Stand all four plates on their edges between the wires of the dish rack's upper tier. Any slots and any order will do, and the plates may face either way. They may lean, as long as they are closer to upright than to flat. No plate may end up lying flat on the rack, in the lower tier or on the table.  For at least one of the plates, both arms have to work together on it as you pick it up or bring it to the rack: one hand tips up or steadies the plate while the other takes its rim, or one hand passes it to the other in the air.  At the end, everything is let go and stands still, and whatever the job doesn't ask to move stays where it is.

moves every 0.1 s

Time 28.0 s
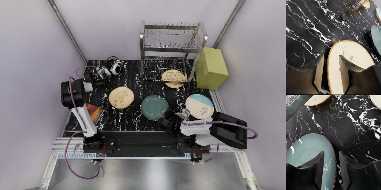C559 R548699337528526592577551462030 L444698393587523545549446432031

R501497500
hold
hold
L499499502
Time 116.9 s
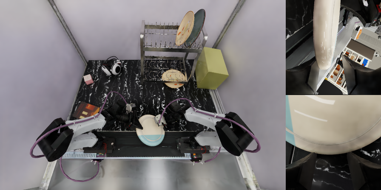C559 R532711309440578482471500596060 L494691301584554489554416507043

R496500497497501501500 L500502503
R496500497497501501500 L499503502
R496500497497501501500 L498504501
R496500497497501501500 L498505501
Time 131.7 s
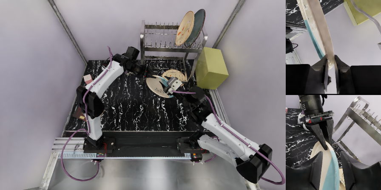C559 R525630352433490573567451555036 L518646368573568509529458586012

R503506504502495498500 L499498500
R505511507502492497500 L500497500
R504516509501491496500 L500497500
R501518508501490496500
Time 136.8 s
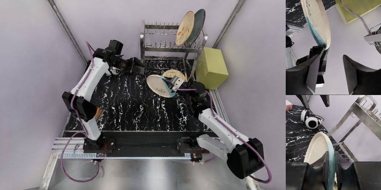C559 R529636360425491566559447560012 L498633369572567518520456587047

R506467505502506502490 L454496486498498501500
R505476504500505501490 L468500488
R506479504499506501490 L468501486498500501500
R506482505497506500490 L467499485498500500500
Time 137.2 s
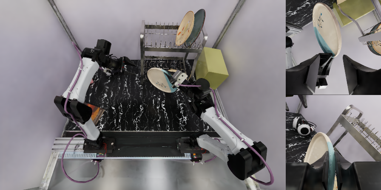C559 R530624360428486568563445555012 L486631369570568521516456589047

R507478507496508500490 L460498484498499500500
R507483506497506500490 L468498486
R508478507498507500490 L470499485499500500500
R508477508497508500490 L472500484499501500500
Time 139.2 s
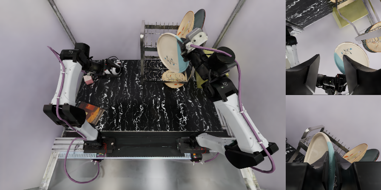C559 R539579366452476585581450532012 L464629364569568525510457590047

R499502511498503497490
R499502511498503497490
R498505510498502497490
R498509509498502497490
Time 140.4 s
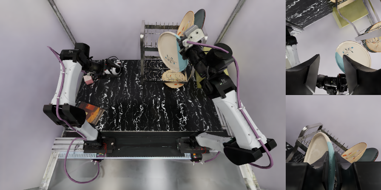C559 R539580369454479586580448530012 L464629364569568525510457590047

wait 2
R502494501500501501490
R503489503500502503490
R508473507500505506490
R512459511501507509490
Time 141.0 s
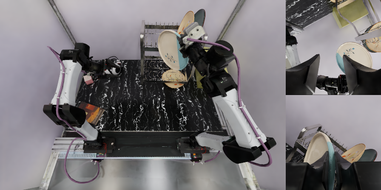C559 R538578369454479586580448530012 L464629364569568525510457590047

R517448517502511512490
R520445521503513513490
R523454528502515512490
R522465533502515510490
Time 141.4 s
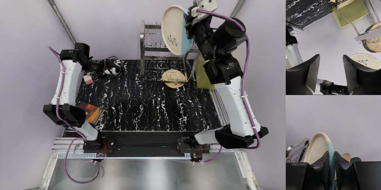C559 R542556376467467588588455516012 L464629364569568525510457590047

R520479539501515508490
R517488543502515506490
R515495547503515505490
R514497547505515504490
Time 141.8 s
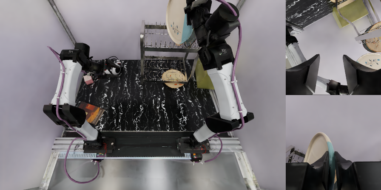C559 R546553389481464591591459503012 L464629364569568525510457590047

R512494533506512503490
R512492530510512503490
R512488527513512504490
R512482519514511505490
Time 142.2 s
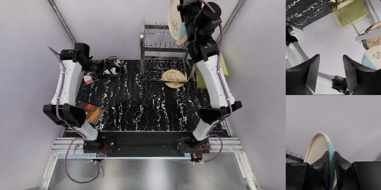C559 R547556402491462592591459492012 L464629364569568525510457590047

R510488524516512505490
R508496527515513504490
R507495521514511504490
R503503522513512503490
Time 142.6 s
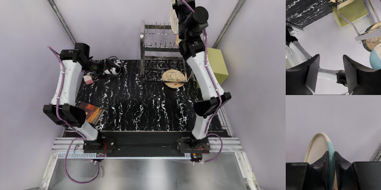C559 R548559413502453588589461477012 L464629364569568525510457590047

R501507520512511503490
R502503514513510503490
R500502508512509503490
R498501502511507503490
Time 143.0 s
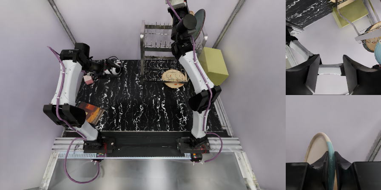C559 R549565420513447584586464464012 L464629364569568525510457590047

R496500498509506503490
R494500497508504502490
R493502499506503501490
R493504501504501500490
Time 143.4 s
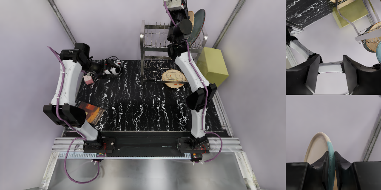C559 R550565420520441578584469455012 L464629364569568525510457590047

R492508503502501500490
R490509503502501499490
R489510503
R487510503501500499490
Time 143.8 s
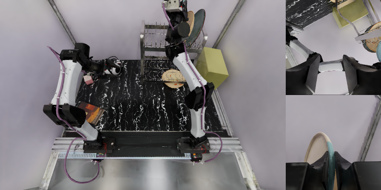C559 R550566420525439576582472451012 L464629364569568525510457590047

R487510504
R487510505499498498490
R487509505498497497490
R488507505498496496490
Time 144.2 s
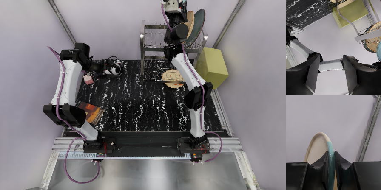C559 R550567420527439574582474448012 L464629364569568525510457590047

R487506505498496496490
R487507506498495496490
R487507506498495496490
R488506505498495496490
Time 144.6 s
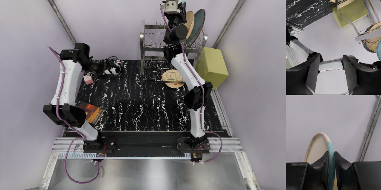C559 R550568420526439575581472449012 L464629364569568525510457590047

R490501502499496497490
R494497499501497498490
R498494498
R501495498
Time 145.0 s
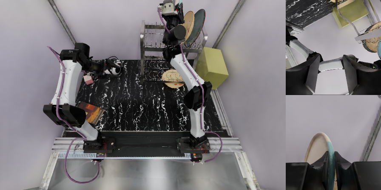C559 R546569422521439577582469452012 L464629364569568525510457590047

R503496498
R504496497
R504496497
R504497498
R504497498
R504497498
R504497498
R505498496
R506500495
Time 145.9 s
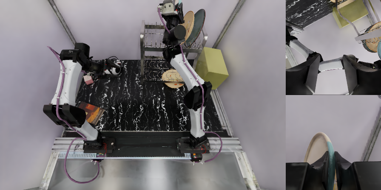C559 R546569422521439577583469453012 L464629364569568525510457590047

R508506491
R510512487
R511516483
R512513480505501503490
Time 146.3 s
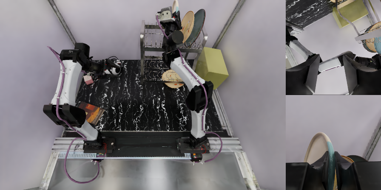C559 R545580423519444581582463456012 L464629364569568525510457590047

R512508479508501505490
R512506480509501505490
R511503482509501505490
R510502483508501505490
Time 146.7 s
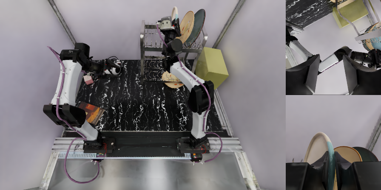C559 R546587421519443580582465455012 L464629364569568525510457590047

R508501486506501504490
R506502488505501503490
R506500491503501502525
R506498492502501502525
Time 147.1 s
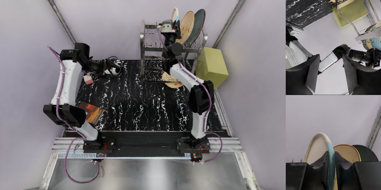C559 R547587418520438576583470453023 L464629364569568525510457590047

R506498494501501501523
R503510501496502500500
R500525512491503498500
R496535520487503497500
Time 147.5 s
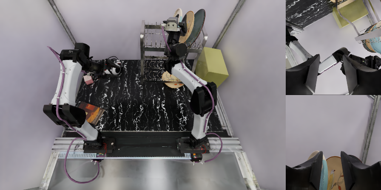C559 R549578412522431569585478452035 L464629364569568525510457590047

R496538522486503497500
R493535516486503497500
R490530509488503497500
R485522494489502496500
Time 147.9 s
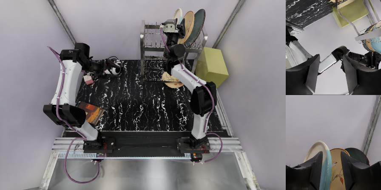C559 R549585415522437574584473452035 L464629364569568525510457590047

R480512480490500496500
R479513469486498493500
R485507460484498492500
R494510458483498491495
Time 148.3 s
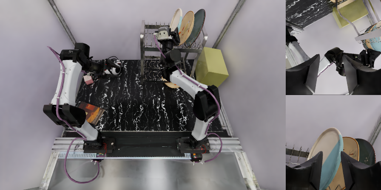C559 R541593408515447584583461460035 L464629364569568525510457590047

R498517462482498491495
R497523474484498491500
R494536481482498490500
R492544484482498490500
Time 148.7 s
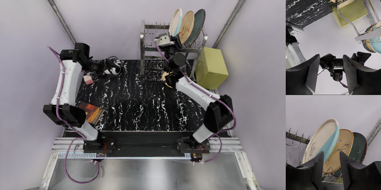C559 R542596399510457590581452467031 L464629364569568525510457590047

R493546484481498490500
R495544482483497491495
R498540482484497493495
R499542483485497494500
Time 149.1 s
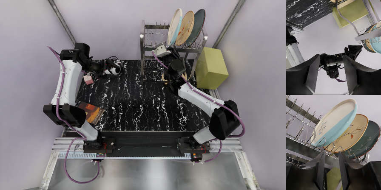C559 R540611394504474596576438480027 L464629364569568525510457590047

R497545485484496494500
R496547487484496494500
R496549488484496494500
R495535491489496496500
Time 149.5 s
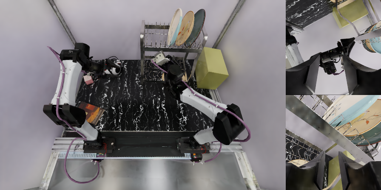C559 R541627390501491600571430493027 L464629364569568525510457590047

R495534492489496496494
R495534492489495496494
R496540490487495495500
R496531491490496497500
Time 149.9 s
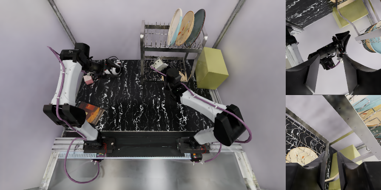C559 R541639388498504600566425505021 L464629364569568525510457590047

R497532492490496497500
R497534493489496497500
R498542492487496496500
R498532493490497497500
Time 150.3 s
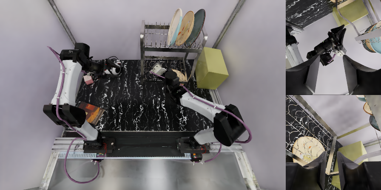C559 R541648386495514599563424514021 L464629364569568525510457590047

R499535494489497496500
R500538495488497496500
R501547495486497494500
R500540496488497495500
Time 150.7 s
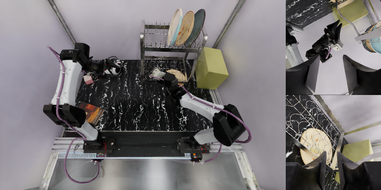C559 R540659383492526596558423526021 L464629364569568525510457590047

R500545497487497494500
R502548498486497494500
R504554498484498493500
R505559497482497492500
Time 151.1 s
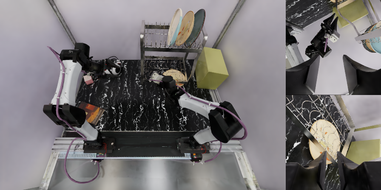C559 R541671382491538592553424537021 L464629364569568525510457590047

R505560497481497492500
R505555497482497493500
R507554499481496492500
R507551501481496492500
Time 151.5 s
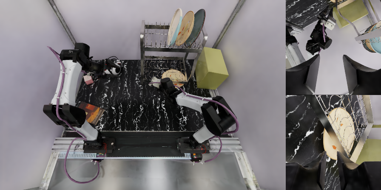C559 R542684381491553585547427550021 L464629364569568525510457590047

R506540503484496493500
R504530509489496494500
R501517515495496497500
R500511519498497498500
